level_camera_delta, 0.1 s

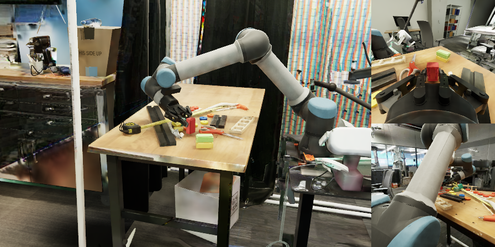R 14 445 1317, 63 40 -66, -72 0 -69, 30. Camera 497, 0 32 95, 100 -1 0

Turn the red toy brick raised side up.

R499505499499499498470
